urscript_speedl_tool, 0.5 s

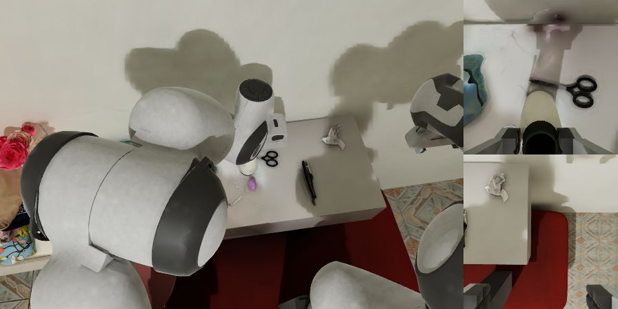R 486 692 374, 0 100 -1, 99 0 14, 78. L 49 836 432, 0 100 0, 99 0 14, 29. Camera 947, 0 89 45, 100 0 0

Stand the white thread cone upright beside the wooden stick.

speedl(in_tool([0.000, 0.000, 0.000, 0.00, 0.00, 0.00]), a=5) # right
rq_move(0) # right
speedl(in_tool([0.001, 0.000, -0.079, 0.00, -0.01, 0.00]), a=5) # left
rq_move(173) # left
